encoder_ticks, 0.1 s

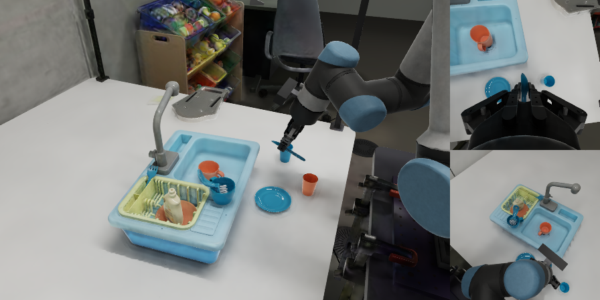R joints -229 -67 143 -183 -79 -43, 418 -202 130, 34 -9 -94, -8 -99 7, 16. Camera 282 541 642, 31 -75 -59, -92 -39 0
-556,1281,3677,-37,1153,1559,16

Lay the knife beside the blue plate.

-543,1306,3645,21,1128,1510,0
